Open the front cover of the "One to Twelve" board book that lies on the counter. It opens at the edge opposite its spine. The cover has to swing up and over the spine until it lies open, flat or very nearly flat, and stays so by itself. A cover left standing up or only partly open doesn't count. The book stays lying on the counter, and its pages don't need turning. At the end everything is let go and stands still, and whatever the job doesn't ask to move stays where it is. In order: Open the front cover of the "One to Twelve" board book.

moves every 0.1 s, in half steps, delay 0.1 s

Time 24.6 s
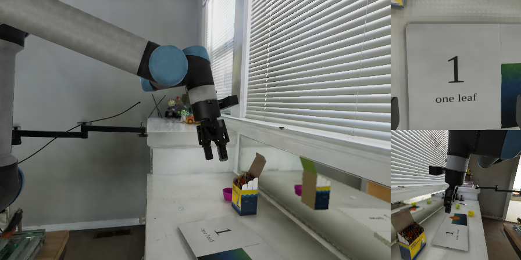C507 R514543403523596487533480408085

done
